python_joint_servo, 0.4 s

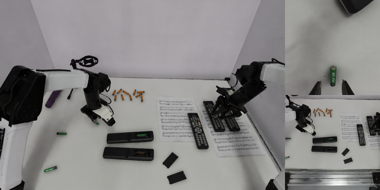R joints 1 103 82 -68 -30 1, 330 -309 135, 0 50 -87, 0 87 50, 44. L joints -27 123 94 -58 -4 97, 380 219 40, 7 5 -100, -82 57 -3, 32. Camera -176 7 670, 76 0 -65, 1 -100 2
right.servo_j([0.016, 1.791, 1.426, -1.188, -0.527, 0.024])
right.gripper.move(0.044)
left.servo_j([-0.480, 2.150, 1.645, -1.009, -0.069, 1.698])
left.gripper.move(0.032)

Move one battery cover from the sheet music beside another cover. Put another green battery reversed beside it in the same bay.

right.servo_j([0.016, 1.791, 1.426, -1.188, -0.526, 0.024])
left.servo_j([-0.480, 2.172, 1.636, -0.993, -0.057, 1.727])
